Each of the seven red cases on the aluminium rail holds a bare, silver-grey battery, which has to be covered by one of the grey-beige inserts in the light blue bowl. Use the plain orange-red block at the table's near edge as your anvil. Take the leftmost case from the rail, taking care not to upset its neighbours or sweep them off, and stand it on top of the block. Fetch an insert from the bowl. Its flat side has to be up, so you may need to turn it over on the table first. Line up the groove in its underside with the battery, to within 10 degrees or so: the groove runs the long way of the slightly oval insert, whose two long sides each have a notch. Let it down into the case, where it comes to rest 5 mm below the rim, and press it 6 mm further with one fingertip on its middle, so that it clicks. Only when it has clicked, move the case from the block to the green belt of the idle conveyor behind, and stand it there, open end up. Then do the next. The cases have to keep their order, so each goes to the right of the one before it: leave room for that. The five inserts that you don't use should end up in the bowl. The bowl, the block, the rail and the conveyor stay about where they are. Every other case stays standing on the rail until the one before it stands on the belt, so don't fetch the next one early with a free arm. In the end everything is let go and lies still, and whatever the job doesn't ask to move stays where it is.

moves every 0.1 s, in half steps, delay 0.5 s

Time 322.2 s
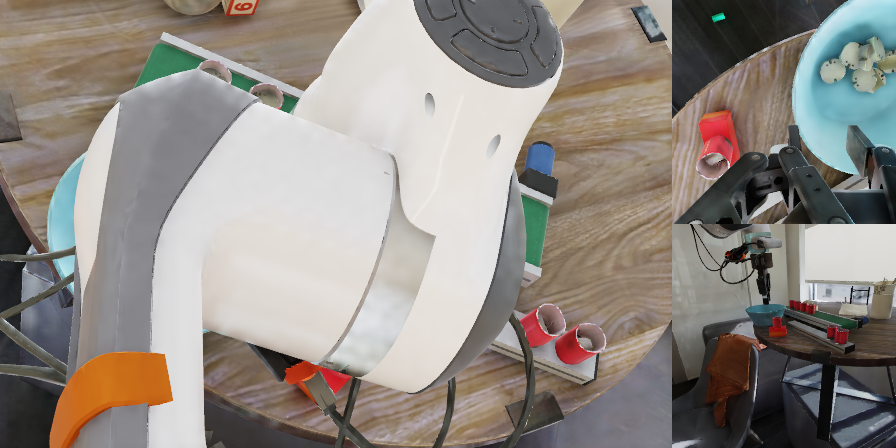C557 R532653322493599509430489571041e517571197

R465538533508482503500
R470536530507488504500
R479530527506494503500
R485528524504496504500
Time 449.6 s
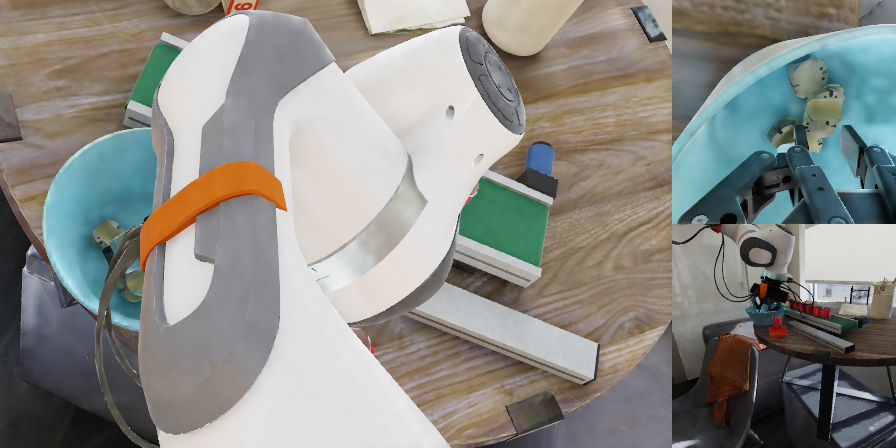C557 R512671330453588500433464435032e519578217

hold
hold
hold
R500498497
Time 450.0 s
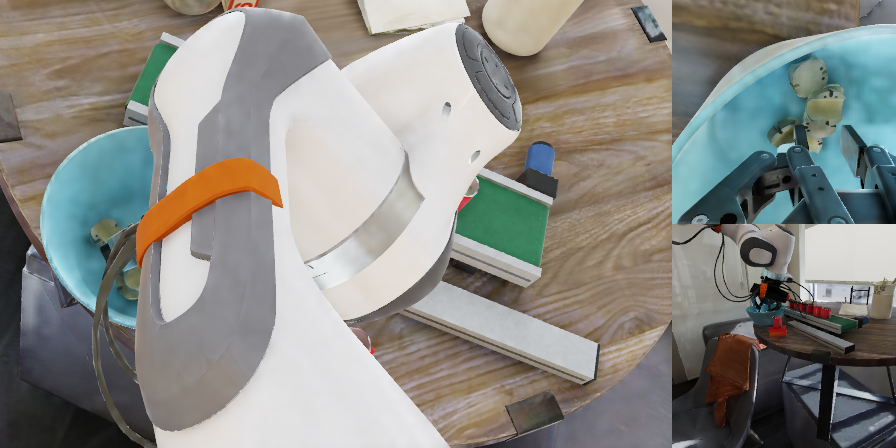C557 R512671330453588500433464434032e518578217

R499502496
R497506494
R497506494
R497506494
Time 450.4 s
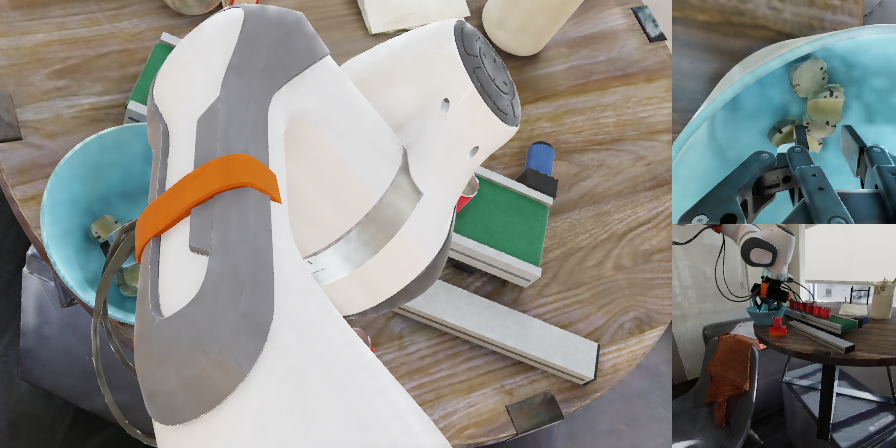C557 R512671331453588500433464435032e518579218

R497506494
R497506494
R497506494
R497506494
R497506494
R497506494
R499498496
R500490500
R500484500
R500478500
R503474500499498499500
R504468499
R507470499497498492500
R510474499494496486500
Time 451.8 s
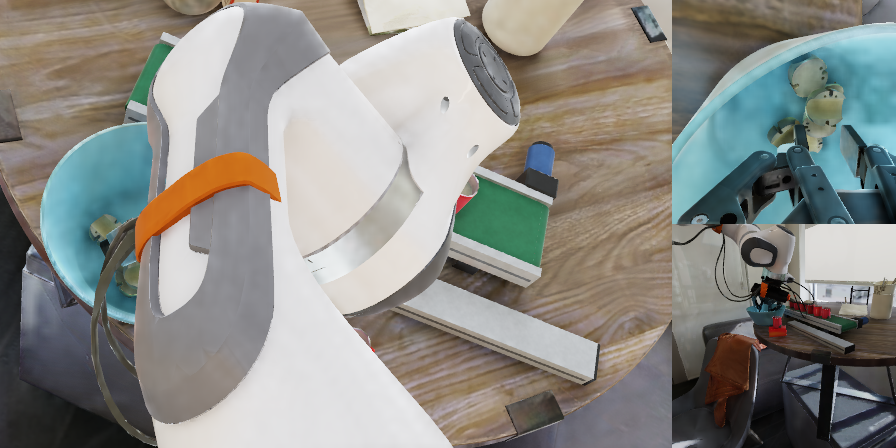C557 R512671331453588500433464435032e518579218

R511478497487494476509
R511480497483494469509
R511482500479494462507
R513484501474492458500
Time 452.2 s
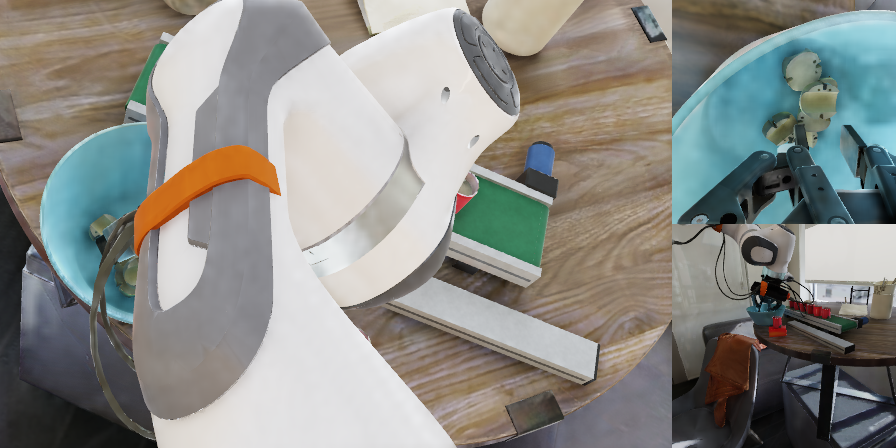C557 R511669331452588499433463435032e518579218

R516486501473492453500
R518486504471492452500
R521486507471492452500
R521486510471492452500
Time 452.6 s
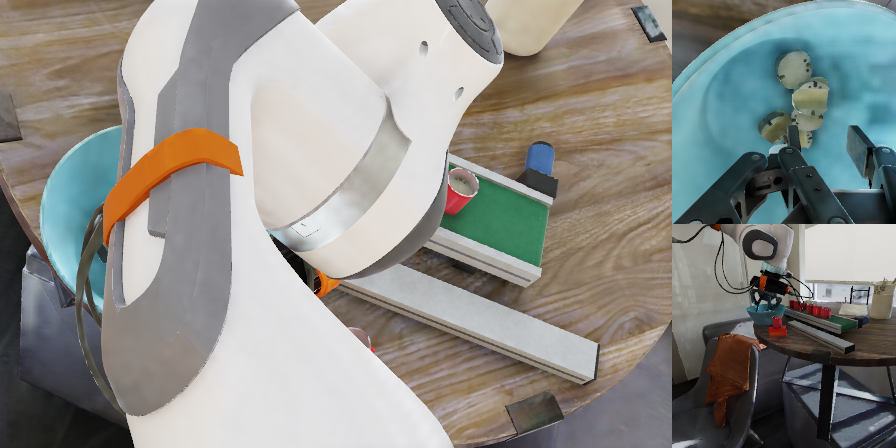C557 R511668330463592491431466436042e517580220

R523486511474494452500
R524484513474494452500
R523484514477494455500
R523482514479494459500
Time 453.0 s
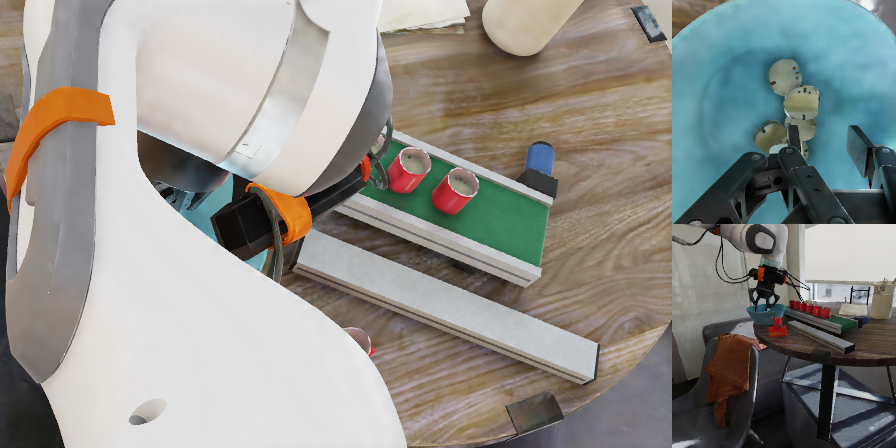C557 R511668328484595475427471438042e514584227

R521482515483496463500
R521482515486496469500
R520480514490498473500
R520478511491498477500
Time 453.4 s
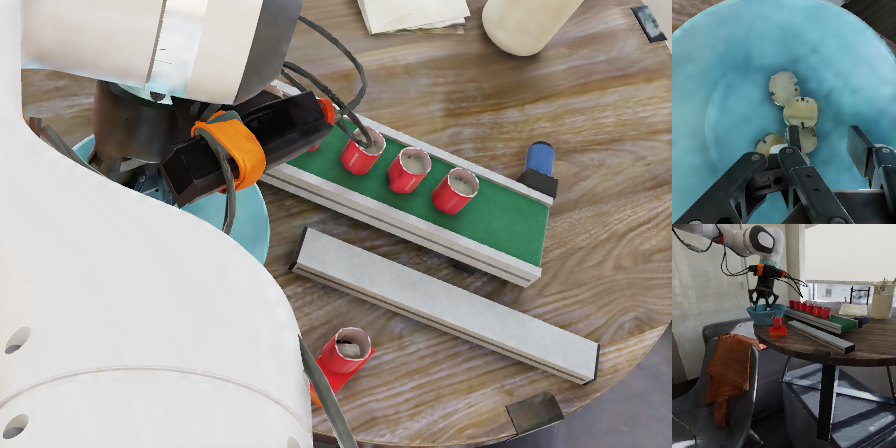C557 R512668327505592461424478439042e509592236

R518478510494498480500
R517478508496498482500
R517480508499498484500
R517480506500498486500
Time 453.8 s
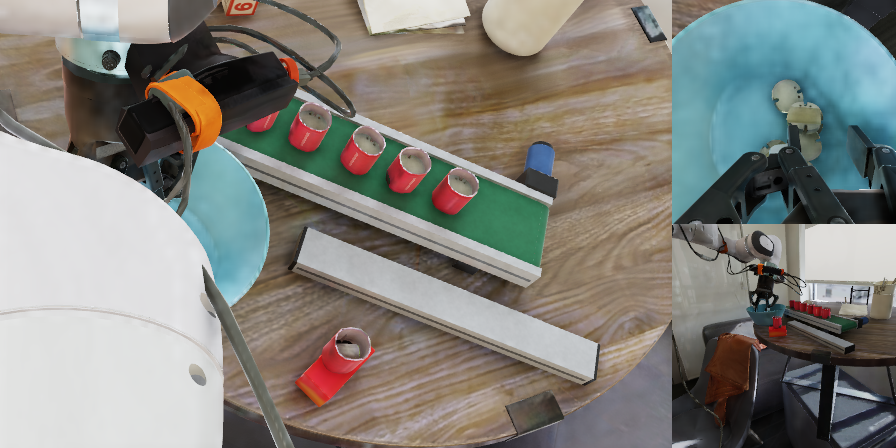C557 R512669328518586452423482439042e506601243

R517482503500498489500
R518484498501500490500
R517482500501500493500
R517480500501500493500
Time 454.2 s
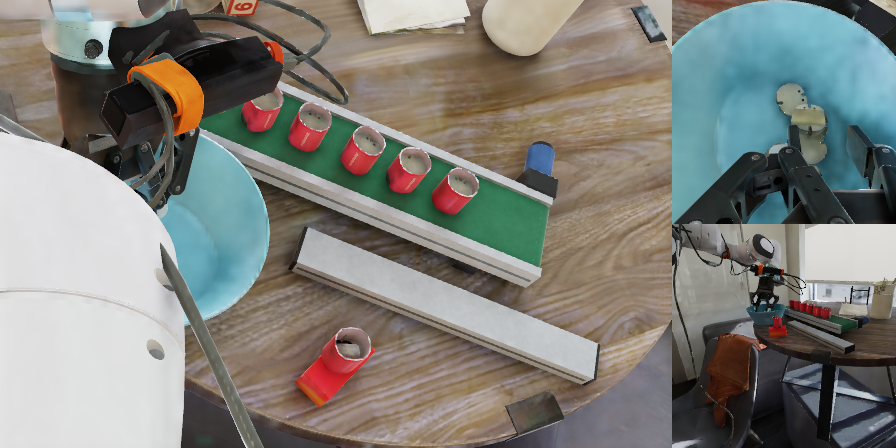C557 R513669328523583449423484439042e504606247

R514480500501498493500
R514478500501498493500
R514478500501498493500
R514478500501498493500
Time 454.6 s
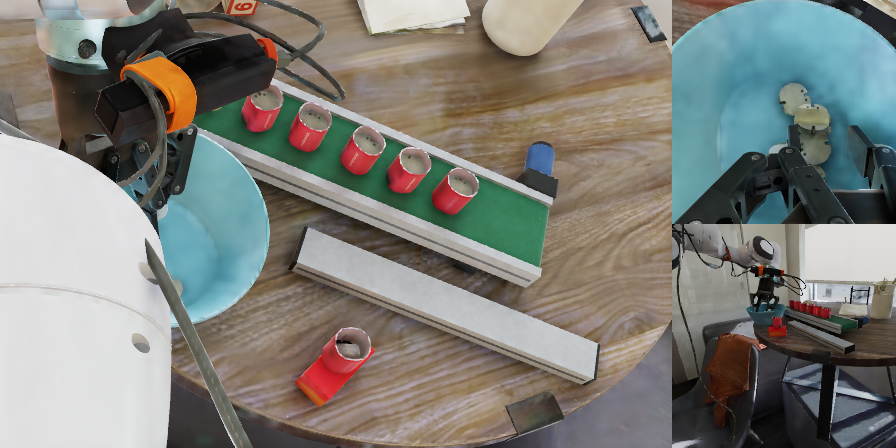C557 R513670328525582448422485439042e503607248

R511480500503498494500
R507484499
R503488497
R501492496
R501496496
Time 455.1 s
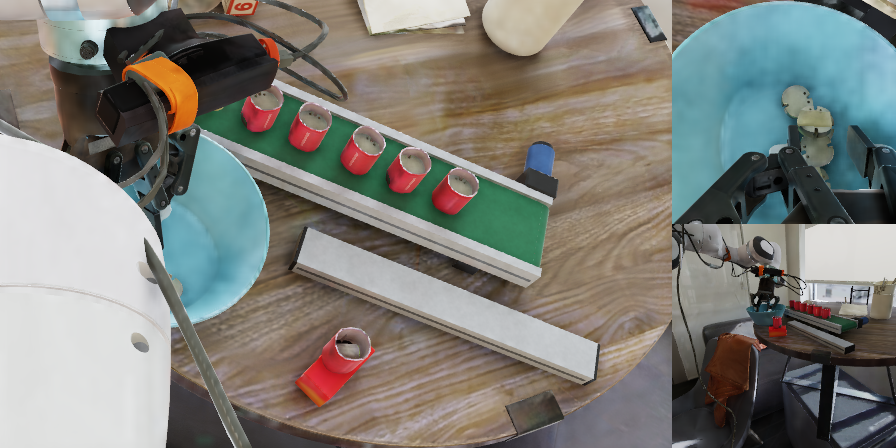C557 R514669328526581448422486439042e503607248

R501500496
R501502496
R501504496
R501504496
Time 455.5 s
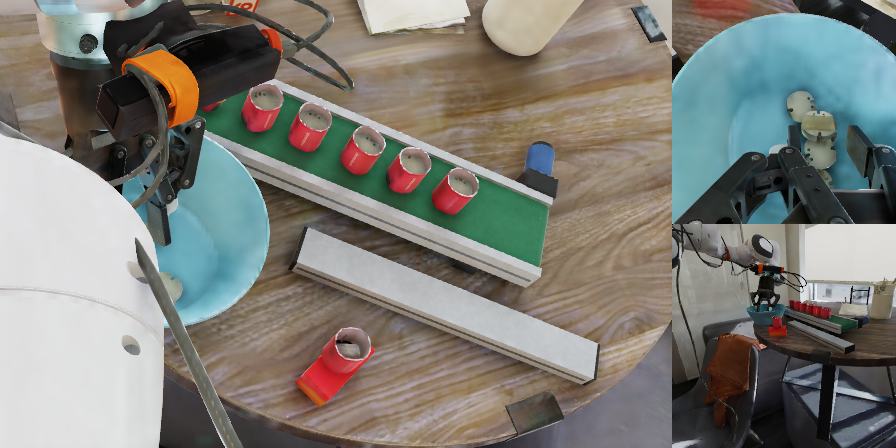C557 R515667328528581449422489438042e503607247

hold
hold
hold
R499500504
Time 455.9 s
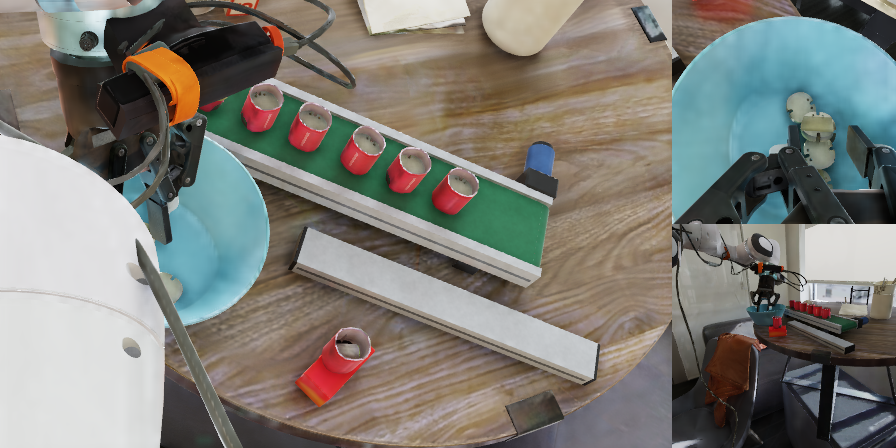C557 R515667328528581449422489438042e503606247

R499502504
R499502504
R499502504
hold
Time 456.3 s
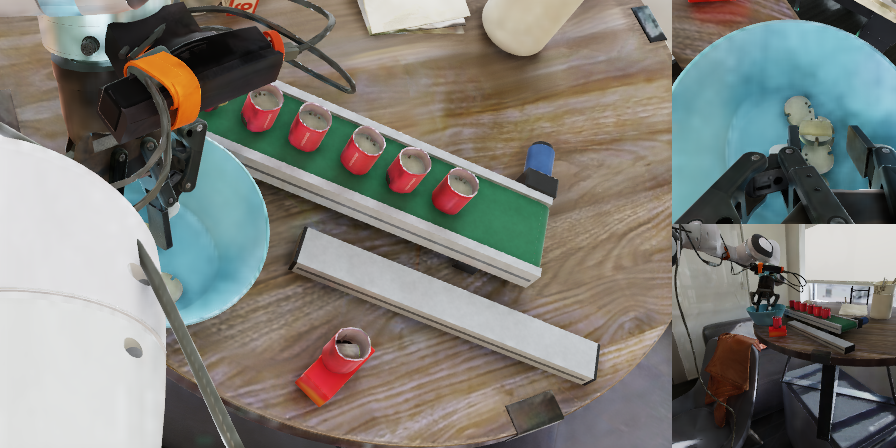C557 R515667327528581449422488438042e503606247

hold
hold
R500506497500500500495
R503510494500500500495
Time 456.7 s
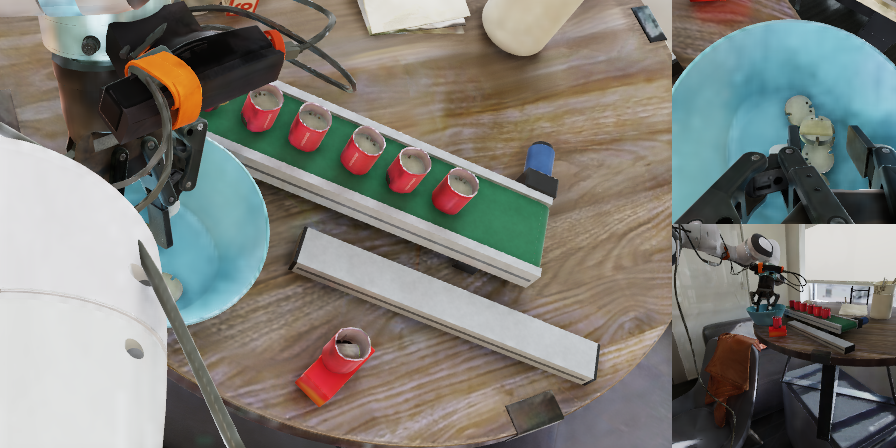C557 R515667328528581449422488438042e503606246

R503512492
R506512489
R506512486
R506510486
R504506487
R503502492
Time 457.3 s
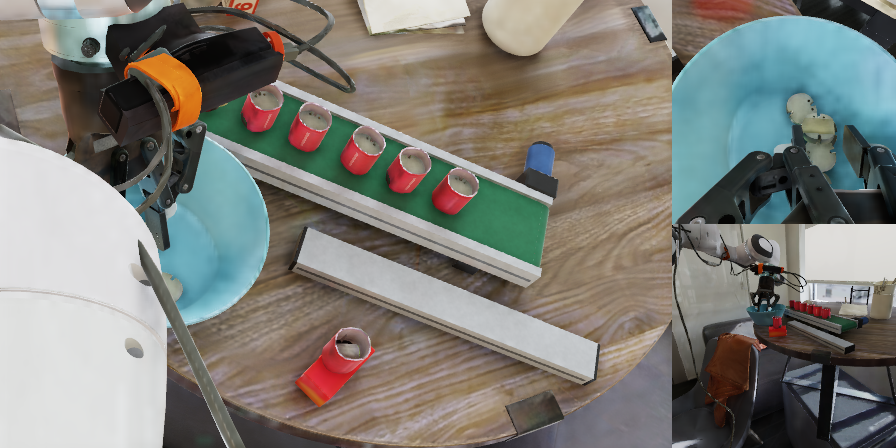C557 R516668328528582449423488438036e503605246

R501498493
R501498496
hold
hold
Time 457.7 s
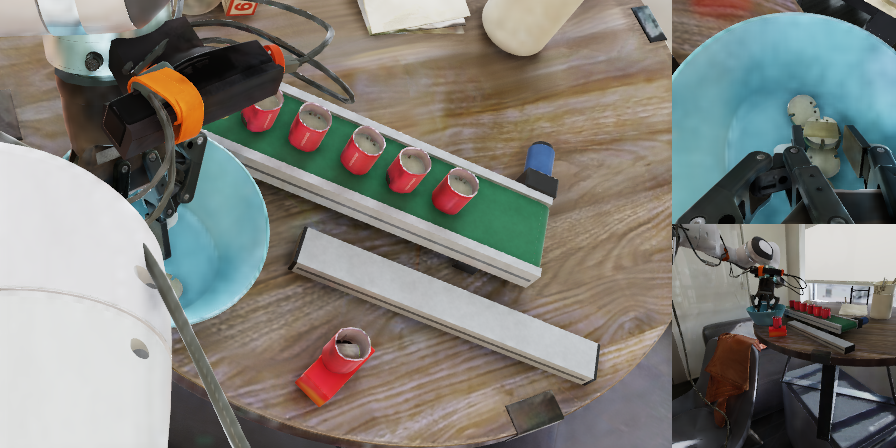C557 R516670327528582449423488438036e503604245

hold
hold
hold
hold
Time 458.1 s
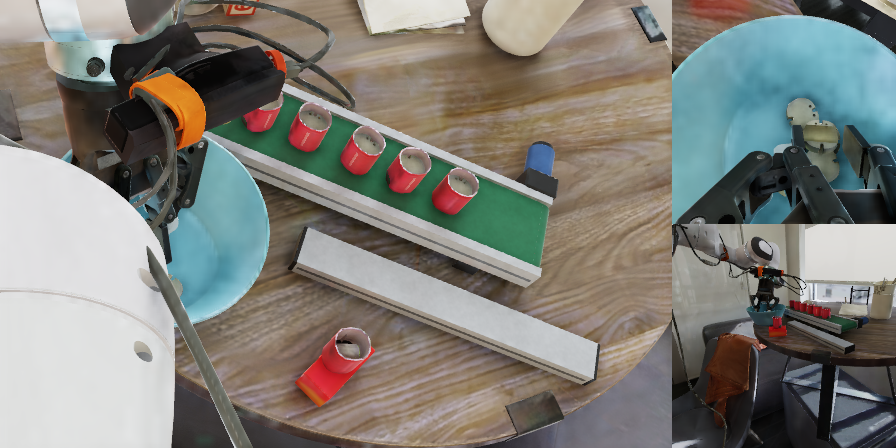C557 R516670326528582449423487437036e503603244

hold
R500504497
R503510494
R504514490
